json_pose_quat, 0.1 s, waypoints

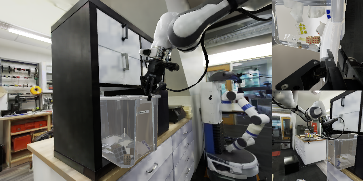R 650 39 325, 39 -5 -92, -91 11 -39, 16. Camera 376 521 337, 57 -82 4, -82 -57 -5
{"arm": {"position": [0.650, 0.039, 0.325], "rotation": [0.131, -0.648, 0.735, -0.149], "gripper": 0.016}}

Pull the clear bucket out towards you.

{"arm": {"position": [0.600, 0.041, 0.325], "rotation": [0.126, -0.648, 0.738, -0.140], "gripper": 0.000}}
